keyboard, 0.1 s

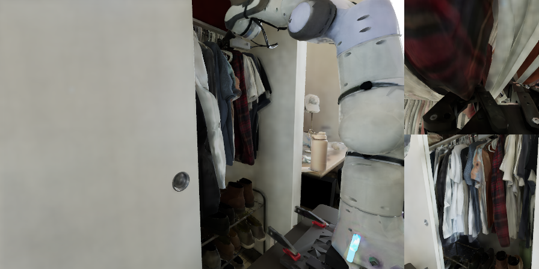R 126 -389 1100, -47 37 80, -86 0 -51, 32. Camera 403, 0 12 99, 100 3 0

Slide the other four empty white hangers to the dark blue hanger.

> d5 r7 s8 x1
